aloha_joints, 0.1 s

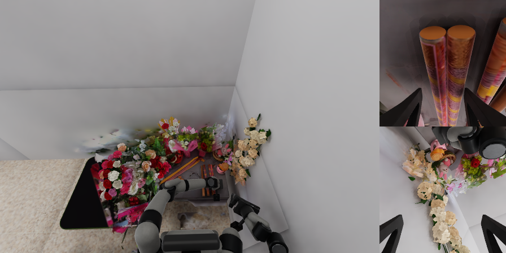R joints -160 153 -119 -142 -34 -58 -73, 196 -259 372, 77 -2 -64, 34 86 39, 89. L joints -55 -12 -87 -63 -54 -7 -62, 416 -192 28, 32 -2 -95, 2 100 -1, 46. Camera -74 4 1228, 67 -2 -74, -3 -100 0
[-0.953, -0.210, -1.525, -1.103, -0.942, -0.118, -1.090, 0.51, -2.800, 2.662, -2.080, -2.477, -0.594, -1.021, -1.276, 0.99]

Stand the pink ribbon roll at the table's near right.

[-1.012, -0.153, -1.487, -1.184, -0.885, -0.099, -1.124, 0.51, -2.800, 2.662, -2.080, -2.477, -0.594, -1.021, -1.276, 0.99]
